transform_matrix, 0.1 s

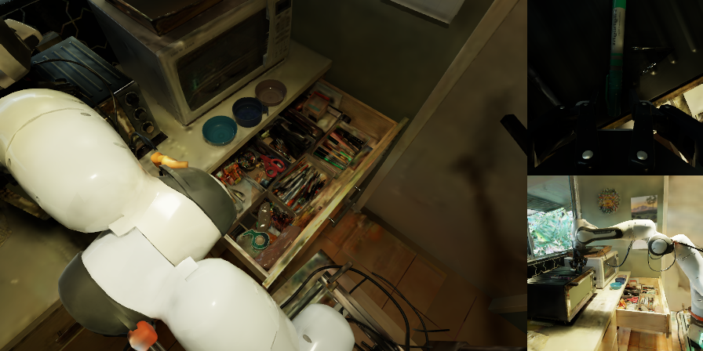R 764 67 501, 20 -7 -98, -34 -94 0, 39. Camera 78 -5 1027, 37 -32 -87, -65 -76 -1
matrix: 0.921 -0.337 0.196 0.764 -0.329 -0.942 -0.070 0.067 0.208 0.000 -0.978 0.501; gripper: 0.039

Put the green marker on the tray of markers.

matrix: 0.920 -0.340 0.195 0.765 -0.333 -0.941 -0.069 0.068 0.206 -0.001 -0.978 0.501; gripper: 0.036
